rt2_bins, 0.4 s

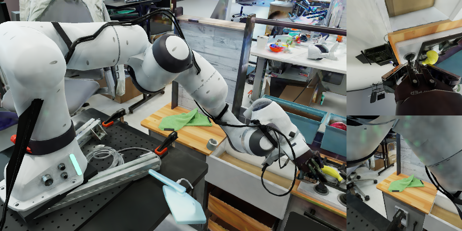R 593 -574 49, 19 -67 -72, 97 -1 26, 18. Camera -227 -594 722, 66 54 -53, 63 -77 0

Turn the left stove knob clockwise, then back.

0 128 128 128 132 114 114 202
